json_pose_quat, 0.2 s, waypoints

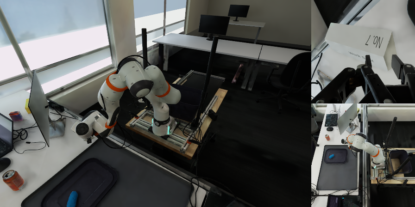R -381 383 61, 33 57 -76, -39 -65 -66, 38. Camera -782 -523 951, 66 48 -58, 59 -81 0
{"arm": {"position": [-0.381, 0.383, 0.061], "rotation": [0.338, -0.903, 0.250, -0.090], "gripper": 0.038}}

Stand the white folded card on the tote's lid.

{"arm": {"position": [-0.380, 0.391, 0.039], "rotation": [0.337, -0.902, 0.252, -0.092]}}
